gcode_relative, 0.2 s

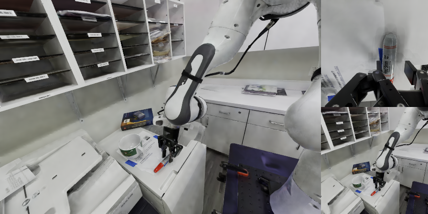R 449 -20 23, 7 34 -94, -97 26 2, 42. Camera 225 320 510, 48 -75 -45, -87 -48 -13

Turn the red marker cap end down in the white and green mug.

G91 G1 X0.0 Y-0.2 Z-0.7 A0.2 B0.0 C0.0 S42.4
